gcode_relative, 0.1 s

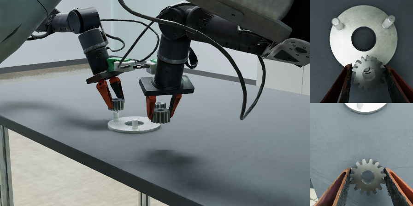R 218 -142 84, 16 38 -91, 91 -40 -1, 42. L 274 96 58, 13 -40 -91, -95 -32 0, 42. Camera -485 -890 353, 66 72 -23, 74 -67 0

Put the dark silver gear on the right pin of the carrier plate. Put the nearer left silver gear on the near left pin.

T1 G91 G1 X0.0 Y0.0 Z0.0 A0.0 B0.0 C0.0 S0.0
T2 G91 G1 X-0.4 Y-0.2 Z0.5 A0.0 B0.0 C0.0 S0.0
